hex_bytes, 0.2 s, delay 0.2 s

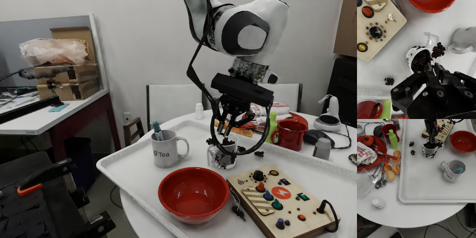R 114 279 548, -30 95 9, -85 -30 43, 9. Camera 396, -3 39 92, 100 7 0

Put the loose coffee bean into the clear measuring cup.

7FD7FD7FD8098047FAFEB
